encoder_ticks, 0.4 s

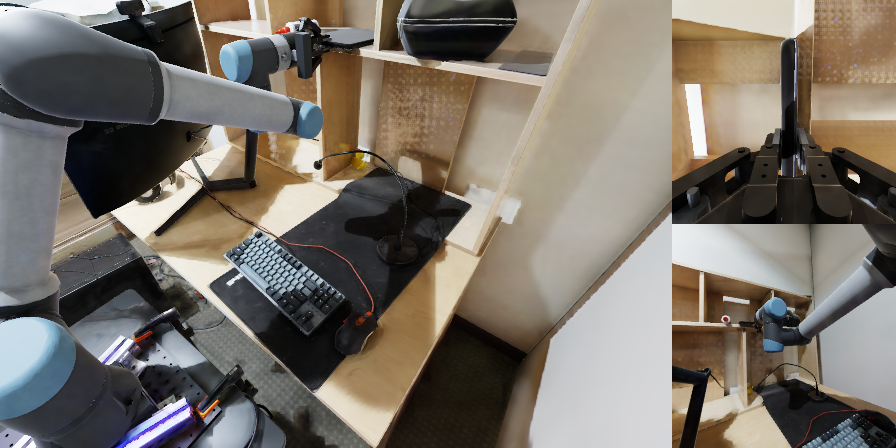R joints -180 -57 81 -204 -94 90, 837 110 493, 100 -8 0, 0 0 -100, 13. Camera 114 -456 646, 61 45 -66, 59 -81 0
-5,1404,2969,-275,980,3074,13

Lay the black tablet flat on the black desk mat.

-3,1346,3031,-278,977,3074,0
